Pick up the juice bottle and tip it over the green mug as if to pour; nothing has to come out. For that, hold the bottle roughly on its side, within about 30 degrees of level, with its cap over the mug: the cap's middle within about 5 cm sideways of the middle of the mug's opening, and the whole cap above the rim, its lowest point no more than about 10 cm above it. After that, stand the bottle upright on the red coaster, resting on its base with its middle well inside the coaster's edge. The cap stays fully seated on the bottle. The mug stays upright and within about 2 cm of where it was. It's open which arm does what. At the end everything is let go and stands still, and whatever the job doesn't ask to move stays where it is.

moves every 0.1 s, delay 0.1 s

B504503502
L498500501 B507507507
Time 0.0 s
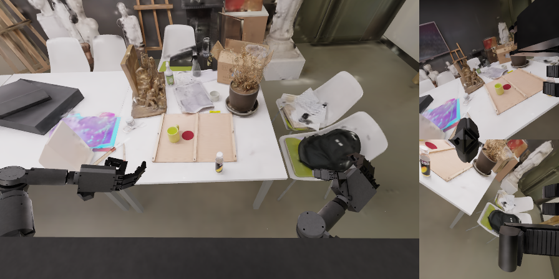C552 R614667339485570570401495484124e605632237 L407669348471546584595506530129e389627259 E500552

L498500501 B511510510
B513513512
B514514513
B514514514
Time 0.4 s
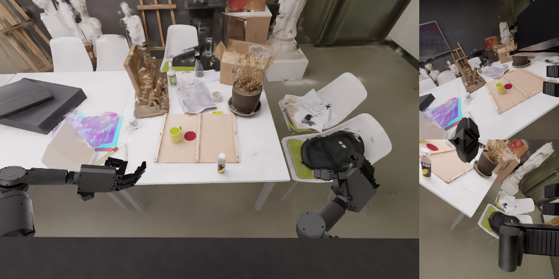C552 R614667339485570570401495484124e606632236 L407670348471546584595506530129e389627259 E500552

B514515514
B514515514
B514515514
B514514514
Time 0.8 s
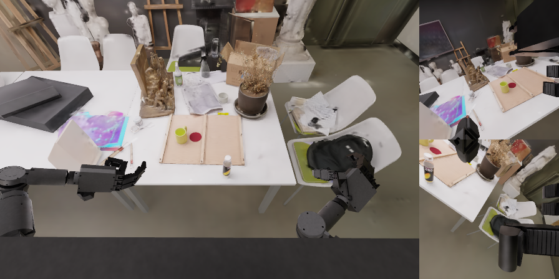C552 R614667339485570570401495484124e606632236 L407670348471546584595506530129e389627259 E500552

B514514514
B513514514
B513514514
B514514514
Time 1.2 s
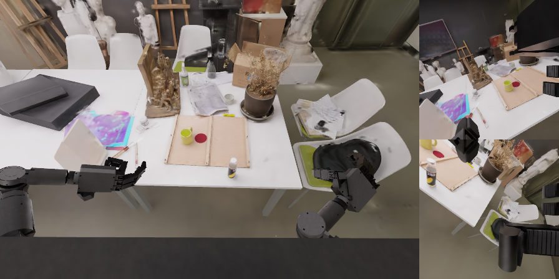C552 R614667339485570570401495484124e606632236 L407670348471546584595506530129e389627259 E500552

B514514514
B514514514
B514515514
B514515514
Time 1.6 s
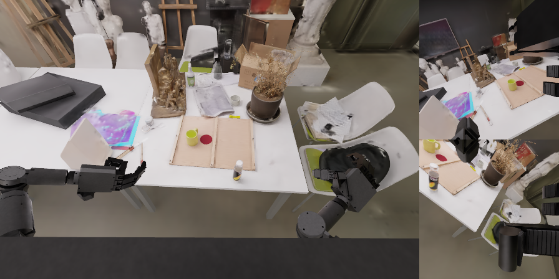C552 R614667339485570570401495484124e606632236 L407670348470546584595506530129e389627259 E500552

B514515514
B514514514
B514514514
B514514514
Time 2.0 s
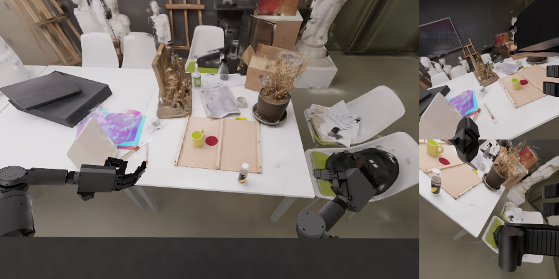C552 R614667339485570570401495484124e606632236 L407670348470546584595506530129e389627259 E500552

B514514514
B514514514
B514514514
B514514514
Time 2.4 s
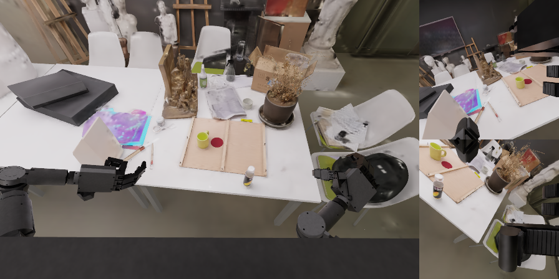C552 R614667339485570570401495484124e606632236 L407670348470546584595506530129e389627259 E500552

B514514514
B514514514
B514514514
B514514514
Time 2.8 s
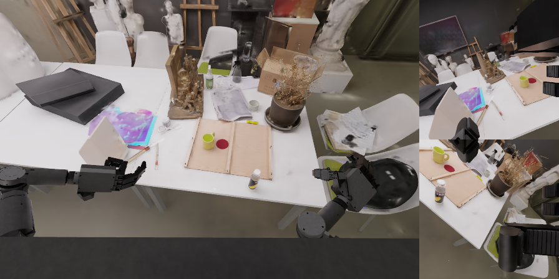C552 R614667339485570570401495484124e606632236 L407670348470546584595506530129e389627259 E500552

B514514514
B514514514
B514515514
B514515514
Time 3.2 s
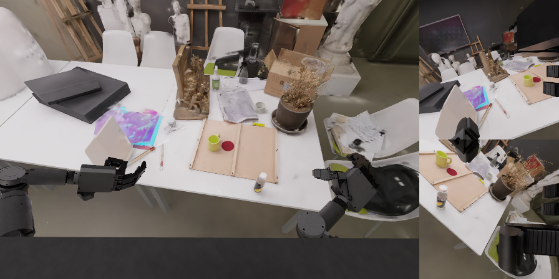C552 R614667339485570570401495484124e606632236 L407670348470546584595506530129e389627259 E500552

B514514514
B514514514
B514514514
B514514514
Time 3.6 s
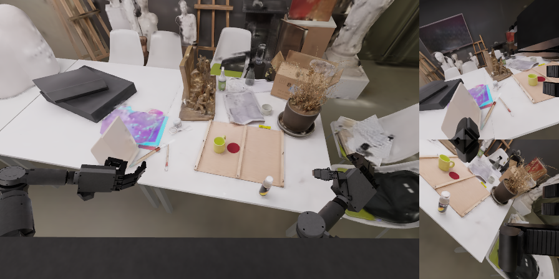C552 R614667339485570570401495484124e606632236 L407670348470546584595506530129e389627259 E500552

B514514514
B514514514
B514514514
B514514514
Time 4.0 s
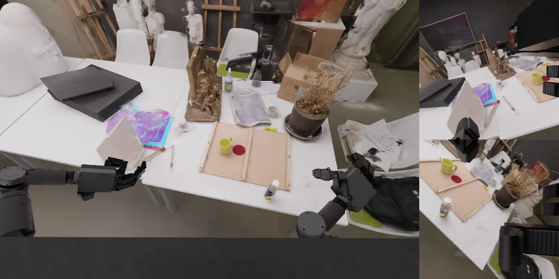C552 R614667339485570570401495484124e606632236 L407670348470546584595506530128e389627259 E500552

B514514514
B514514514
B514514514
B514514514
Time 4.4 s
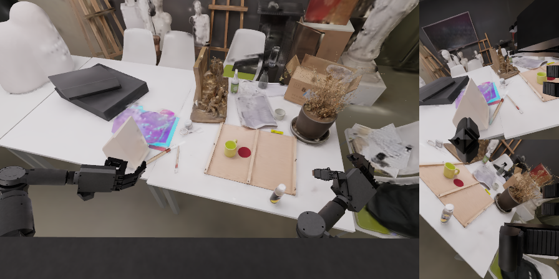C552 R614667339485570570401495484124e606632236 L407670348470546584595506530128e389627259 E500552

B514514514
B514514514
B515514513
B515514513
